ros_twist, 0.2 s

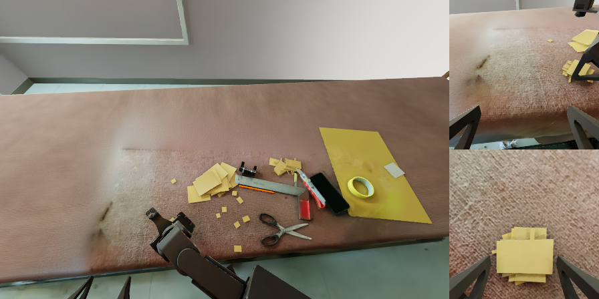R 507 150 27, 27 31 -91, 75 -66 0, 76. L 376 291 76, 94 -1 -35, -2 -100 -3, 99. Camera 426 -17 658, 55 -2 -84, -1 -100 1

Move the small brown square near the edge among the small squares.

right_twist: {linear: {x: -0.002, y: 0.000, z: -0.005}, angular: {x: 0.00, y: 0.00, z: 0.00}}
right_gripper: {position: 0.078}
left_twist: {linear: {x: 0.000, y: 0.000, z: 0.000}, angular: {x: 0.00, y: 0.00, z: 0.00}}
left_gripper: {position: 0.099}
